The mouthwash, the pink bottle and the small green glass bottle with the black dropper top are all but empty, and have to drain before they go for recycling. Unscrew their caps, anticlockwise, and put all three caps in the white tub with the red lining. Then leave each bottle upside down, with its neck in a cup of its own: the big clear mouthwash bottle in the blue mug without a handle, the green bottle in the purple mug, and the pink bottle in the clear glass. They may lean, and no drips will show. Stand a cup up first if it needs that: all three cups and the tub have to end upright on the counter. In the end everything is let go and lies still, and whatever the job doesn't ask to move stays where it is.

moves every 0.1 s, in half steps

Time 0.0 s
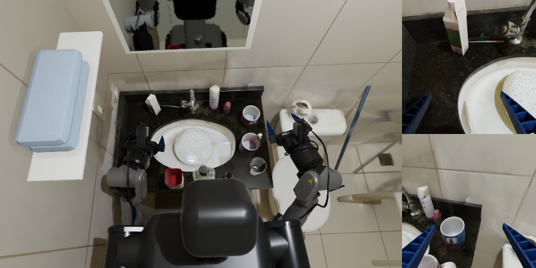C568 R574722353471529591595499530101e574745246 L440755347507559580600500491101e434749238

R479512517501488496500
R456526533504476490500
R467518527503482494500e537488496
R464514525495484493500e558478507
R451522529488476484500
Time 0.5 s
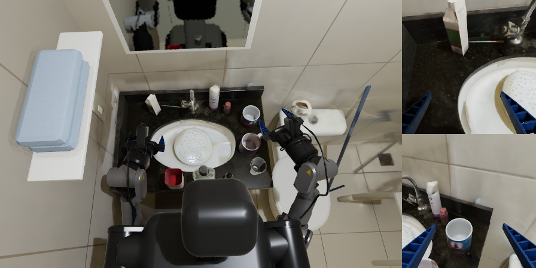C568 R565727359459532586589493545101e581742249 L440755347507559580600500491101e434749238

R458514524492480489500
R460508524488482488484
R451514531480478485484e559452564
R443514539478476484473e565438577
R445524538475478482481
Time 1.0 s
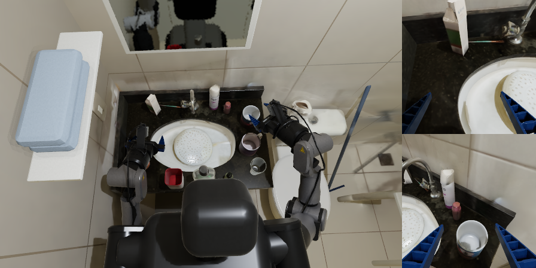C568 R553732367449550570578492562073e592733264 L440755347507559580600500491101e434749238

R445532538476480484474
R449532540480482487482
R458530532481486491490e515444559
R462532532485488492500e514444551
R469540531485490490500
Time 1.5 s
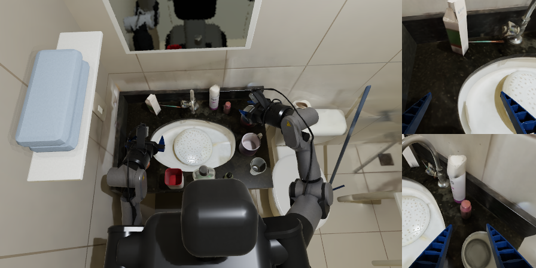C568 R542741375447566553568496573051e593721280 L440755347507559580600500491101e434749238

R465536527487492494500
R470524522490492496500
R479522517494494497500e496474524
R484518514e506478515
R492518511496500497500
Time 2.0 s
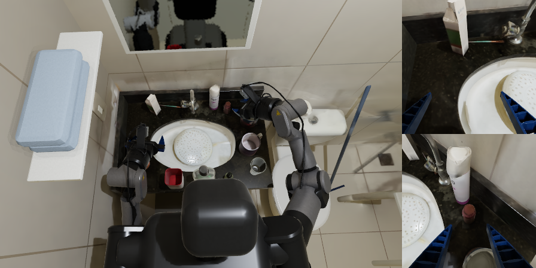C568 R536747380446570546565499576051e590716287 L440755347507559580600500491101e434749238

R491514507
R489508506
R491510507498498498500
R493510507e501486508
R493508507e503486507
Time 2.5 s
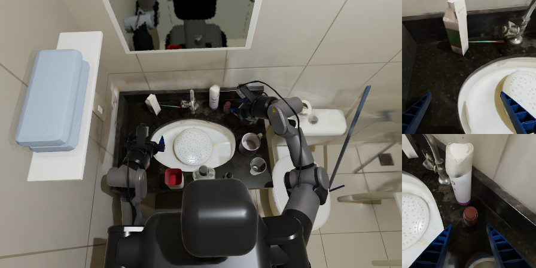C568 R534750381446572545564500577051e588715290 L440755347507559580600500491101e434749238

R497508508
R497504504
hold
hold
hold
R486514510
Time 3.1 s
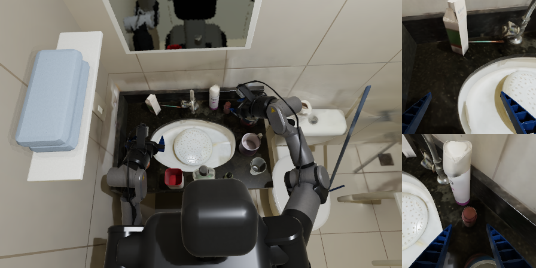C568 R533751382447572545564500577051e588714290 L440755347507559580600500491101e434749238

R479526517
R477528517
R483522516
R486516512
R489514508
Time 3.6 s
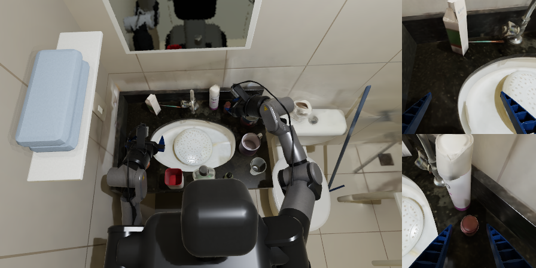C568 R529757386446572545564500577051e583715293 L440755347507559580600500491101e434749238

R491512507
R495508505
R495506505
R495508507
R493510507
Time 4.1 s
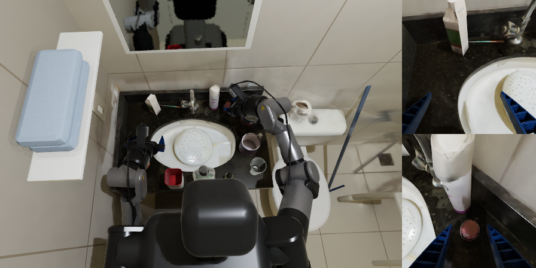C568 R527759387446572544564500577051e581715294 L440755347507559580600500491101e434749238

R493508505
R495504503500500500460
R500502502500500500460
R502500502500500500463
R500500500500500500476
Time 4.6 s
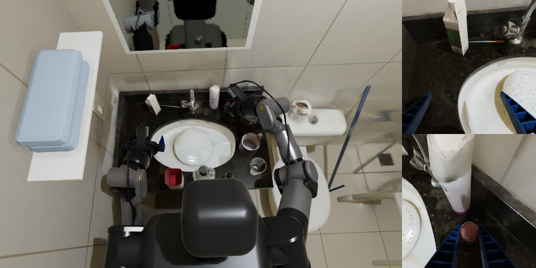C568 R526760388447572544564500577025e580715294 L440755347507559580600500491101e434748238

R500500500500500500476
R500500500500500500476
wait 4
R503470496495506507490 L526492514509508497500
R505440495492514515490 L554484527515516492500
R506448501496510512490 L544492517509512493500e466494495
R509460495494508511490 L540488515507510495500e455490505
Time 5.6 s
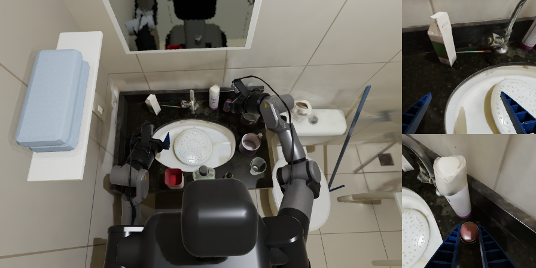C568 R527751387444570545569509572025e582714294 L448753351516553584599497483101e432748238

R514458486490512515490 L552480516509514497500
R520448487491514517490 L566472521509516493500
R521456481489514517490 L566468519509514493500e476492526
R524460477489516518490 L567464515509514493500e469488529
R524464479489514517490 L559468511507514497500
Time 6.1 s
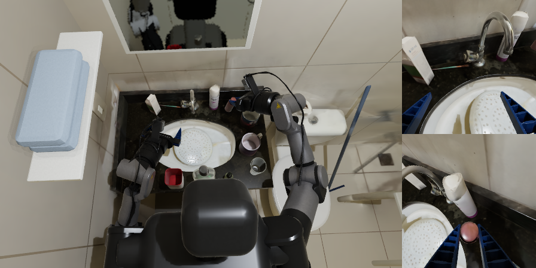C568 R531740383439565546575527561025e588713291 L463745355528545585596494471101e426746243

R526466476487512516490 L559466509507514493500
R527464472487514518490e540488478 L564464508508514491500
R524470474489512517490e542488476 L556468507505512493500e483490528
R527476472488512514490 L556466505505512493490e477486531
R528472466483514520490 L559462501507514493490
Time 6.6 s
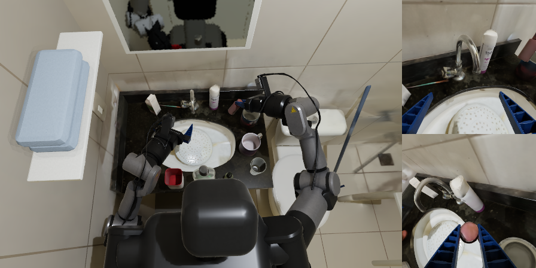C568 R536732376434560545575547547025e596712285 L477737356540538583591490460095e425744250

R524474474487510516490 L551468500505512493494
R525476472487510516490 L551468500505512493488
R524472465483512520490e540486468 L559464499506514491489e495490530
R523480473488510514490e537480473 L547470499505512493494e488488524
R524482474486510514490 L543472497505512493489
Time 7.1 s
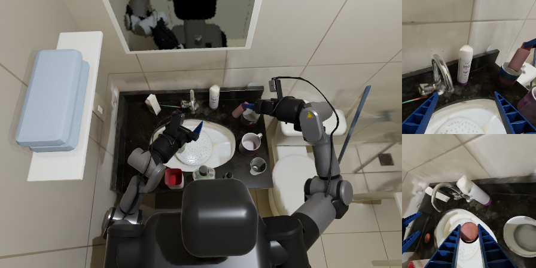C568 R541725368429555544570564533025e604710279 L490729356552531580586486450079e425743256

R524476465478512521490 L556466495504516488489
R520482477486510514490 L541474496503512492494
R518484477486508514490 L539474496505512493489
R519476469478510521490e529482470 L552466492506516489489
R527470468476514524490e534478467 L560462489506518487494e496488526
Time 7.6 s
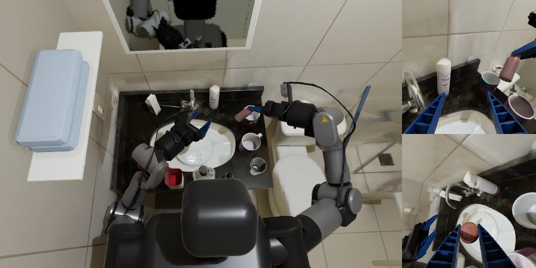C568 R546719361423549542558580514025e608708273 L502721355564523573577480439061e426741261

R527476470476514523490 L556464489506516487500e494486525
R524478474476512523490 L553470488506518489500
R522476475474510524490 L553470486504518488500
R523478481474510524490 L547472487504516486500
R523480485474510524490e519478483 L547472487506518487500
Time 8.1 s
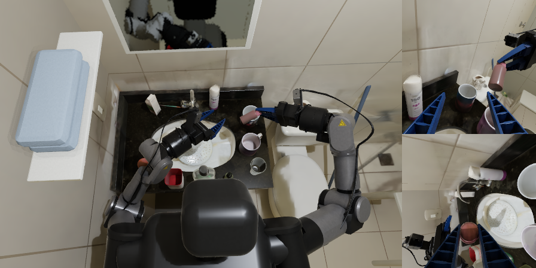C568 R551712355417540539539591489025e612706268 L516713351577511563564475427061e426739266

R522480487472510524490e519474485 L543478487506518487500
R524486490470510522490 L540478488506516487500
R520488491472508522490 L536484488504516486500
R519484495472508524490 L536482488504518486500e489484520
R517486497472508524490 L532486489504516488500e487482520
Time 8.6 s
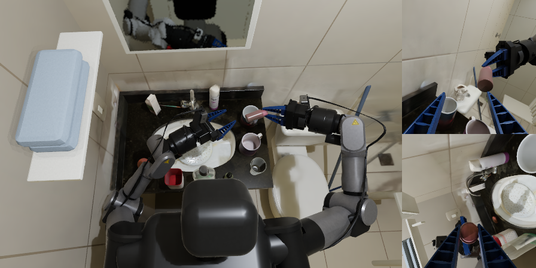C568 R555708352412531537517591463025e615703266 L525707348586498550548472417061e425737269

R514488498472506522490e511478496 L530488489504516488500
R512492500470506522490e511474498 L526490488504516488500
R512498502471506520490 L522492491504514488500
R506498501484504514490 L513496494503508492500
R502498500495500505490 L513496496501506494500
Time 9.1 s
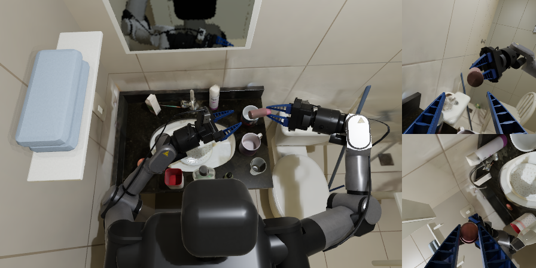C568 R557706352409524535501583445025e616701266 L531705345591488540536472411061e424735273

Re511476496 L515494494501508494500
Re513470494 L513496494501506494500
R504504501 L509496495
L509498495
L509498495
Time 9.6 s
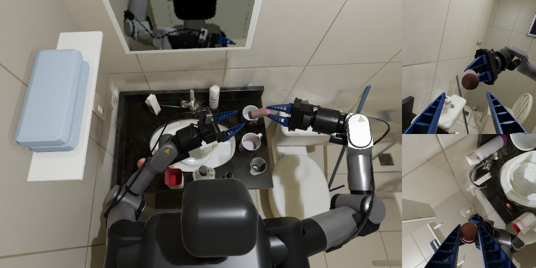C568 R557706352409524534501583444025e617698266 L533704344592485537532472410061e427735273

L511496494
Re509478495 L511496494
Re507480495 L509496495
L504498499
hold
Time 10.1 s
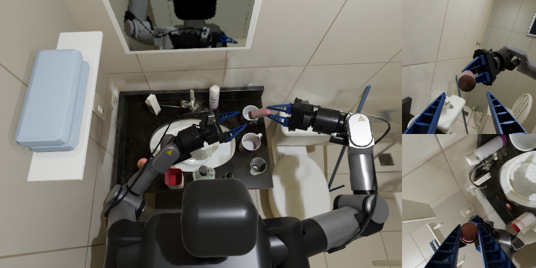C568 R557706352409524534501583444025e618696265 L535704343592485537532472410061e428735273

hold
hold
hold
hold
hold
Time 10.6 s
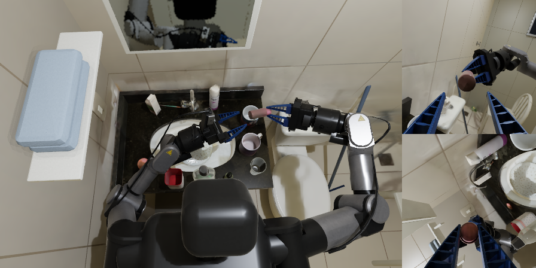C568 R557706352409524534501583444025e618695265 L535704343592485537532472410061e428735274

hold
L521496507500504498500
L542494515501506496500
L544494513499506496500
L537496510
L527498508500504498500e513486520
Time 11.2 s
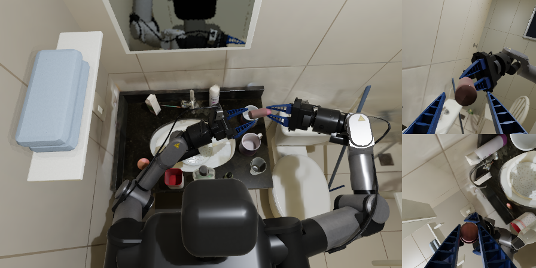C568 R557706352409524534501583444025e618695265 L544702346592482534528471408061e435734277

Re505486497 L523498508e509486520
Re505486497 L511500508500502500460
L504498501500500500460
L500500500500500500460
L500500500500500500468
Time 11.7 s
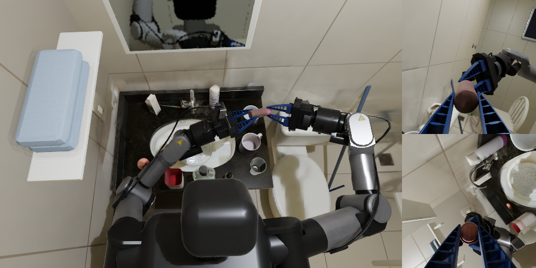C568 R557706352409524534501583444025e618694265 L546702347593482533527471408033e436733280

L500502500500500500468
L498500500500500500468
R500498500516502503490 L498500500484498497490
R500498502529504507490 L498500500471496493490
R500502500533506509490 L500504498469496493490
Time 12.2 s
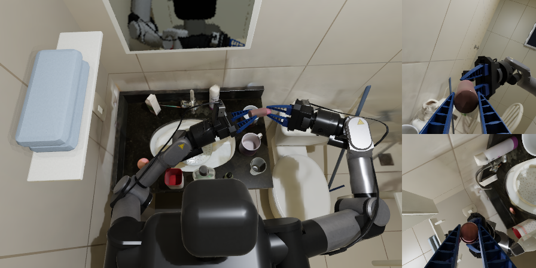C568 R557705352409516538498590457025e618698262 L545702348591483537527456414033e434732280

R502502500533506509490 L500504498469496493490
R502498500533506511490 L500502498469496493490e494498501
R502498500533506511490 L500500498469496493490e512512488
R502498500533506509490 L500502498469496493490
R502496502533506509490 L500500498467494493490
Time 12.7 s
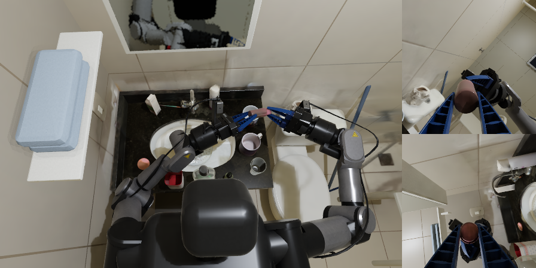C568 R557705353411496544489599487025e614710258 L545702348589490545526431433033e436734278

R502496502533506511490 L500500500467494493490
R502498500535506512490 L500502500465496490490e520510489
R500498500535506512490 L500502498465496490490e511504498
R500496498533504509490 L500500498469494493490
R504496499519502507490 L496498497483498495490
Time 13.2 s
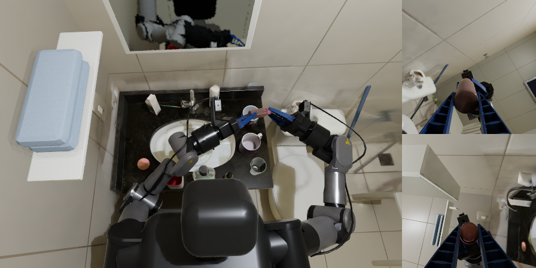C568 R558705353414476545482597517025e607721259 L545702348586498551523413457033e442737275

R506498501506498503490 L490498496
R512500504 L486498496
R514500504 L484498497e477496502
R527504506 L490500498e481496503
R541506511
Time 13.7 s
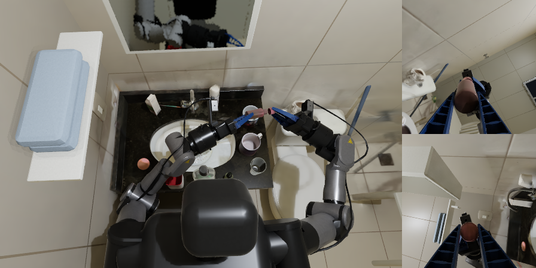C568 R563705354414475544481597518025e606720262 L543702347586498551523412458033e439737275

R521480509506500491490 L497518481509506509490
R491452505513496482490 L491540468519512519490
R468440495518494479490 L501548468517512521490
R459440491518494479490 L515544470513510520490
R455446489515492480490 L523536467511510520490e483482518
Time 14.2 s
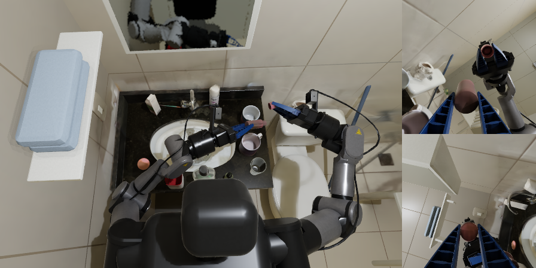C568 R558694354409484538495596528025e610714265 L544712340590506543531422446033e432735276

R455446489515492482490 L521532471511510520490e484478524
R452448486513494482490 L521524473511512520490
R450448486513494482490e517464507 L521524473509512522490
R467468489510496489490 L513514484506506513490
R467470489509494491490 L512512486506506513490
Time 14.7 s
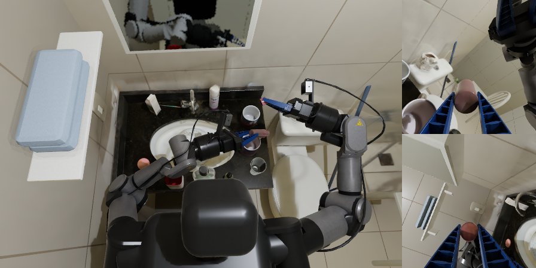C568 R548683351406492533505592538025e613706267 L548718334591518537538432438033e431730281

R458462485512494486490 L515516480507510517490
R448448482517492482490 L518516475509512522490
R468468487510494489490 L510512485504506513490
R466470486509494491490 L510508487504508513490
R454464483514494486490 L513514482507510517490
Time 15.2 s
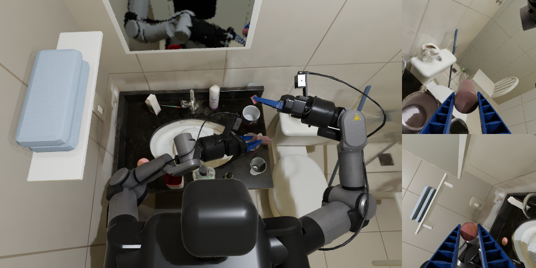C568 R538674347404499527513587548025e613700271 L552721329591529531542441431033e432725286

R447452475519492483490 L516512478509512520490
R448454473521492483490 L514514478508512524490
R446454473523490483490 L514512476508512524490
R453462474519492485490 L513510480507512519490
R454462472521492483490 L514510478508514524490
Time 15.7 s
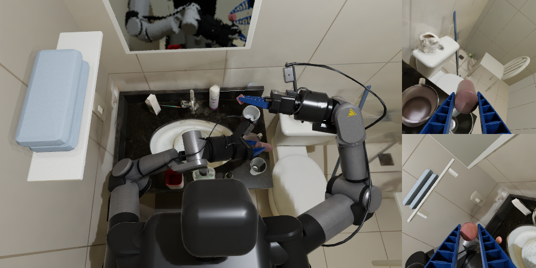C568 R526663341403509521520575563025e613692276 L555725324586545524545455423033e436717293

R450462470525490482490 L512512478510514528490
R463472476518492487490 L511504482507512517490
R464476474520492487490 L509508481507512519490
R456474469527490482490 L509514479508516528490
R453470462532488479490 L512508476511518532490
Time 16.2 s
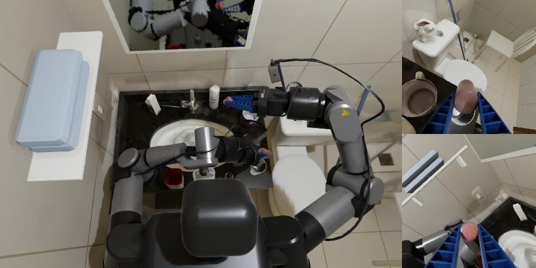C568 R515656334403519516524557579025e610684282 L557728318576562517543471415033e443706300

R461474465531490481490 L509508481511516530490
R477486478520494489490 L506504487507512517490
R481490481520494489490e488488514 L504506488505510517490e522448514
R479494480523494485490 L502510488506512523490e526436514
R479488478520494489490 L503504492507512519490
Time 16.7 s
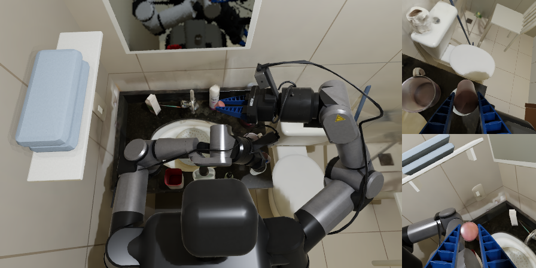C568 R509652329405527516525537590025e608678286 L559730315565575514537484408033e452693303

R484492483518494489490 L503504494505510519490
R488496486520494489490 L501506494505510519490
R488496488518496491490 L503504494506510515490e522446503
R490500488513496492490 L501506496504508513490e516446503
R492500489516496490490 L498504502508508515490
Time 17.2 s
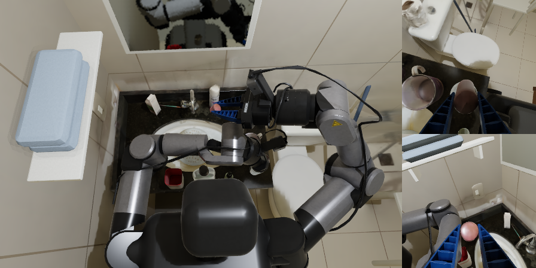C568 R506651326407532516524521595025e606675287 L559731313554583512531493405033e458683304

R491500491518496491490 L500504498507510517490
R495500493511498494490 L501504496502506511490
R498500498 Le504482499
R500502500 Le498484500
L499498504
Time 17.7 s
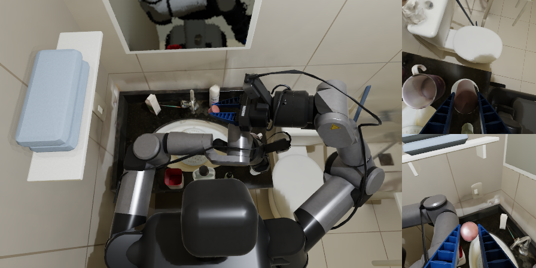C568 R505650325408534517523514596025e605673288 L559732313549586512528497404033e461679303

hold
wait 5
L494520501502502500490
L486540502502504502490
L488554500502504502490
L496554499504504503490
